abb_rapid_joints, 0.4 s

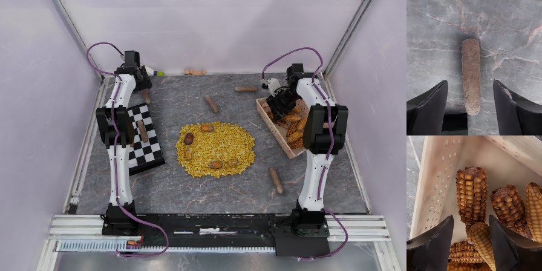R joints -1 129 106 -56 -18 -44, 456 -283 53, 19 31 -93, 71 -70 -9, 43. L joints 1 149 138 -42 -7 -17, 615 331 59, 58 14 -80, 34 -94 8, 51. Camera -153 0 959, 49 4 -87, 1 -100 -4
T_ROB_R: MoveAbsJ [-1.4,128.9,106.1,-56.4,-17.7,-43.5], vmax, fine, tool0;
T_ROB_R: g_MoveTo 43.3;
T_ROB_L: MoveAbsJ [1.4,149.2,137.6,-42.3,-7.4,-17.5], vmax, fine, tool0;
T_ROB_L: g_MoveTo 51.0;

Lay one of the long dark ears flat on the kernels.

T_ROB_R: MoveAbsJ [-1.0,131.2,105.8,-55.2,-17.3,-44.2], vmax, fine, tool0;
T_ROB_R: g_MoveTo 44.0;
T_ROB_L: MoveAbsJ [1.3,148.7,137.0,-42.0,-7.4,-17.4], vmax, fine, tool0;
T_ROB_L: g_MoveTo 51.5;
